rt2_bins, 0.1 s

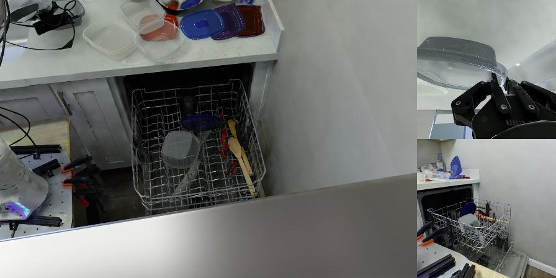R 109 677 69, -24 61 -75, -93 -37 0, 17. Camera 481 -606 903, 14 54 -83, 97 -25 0

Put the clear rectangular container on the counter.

0 128 128 124 128 127 128 255
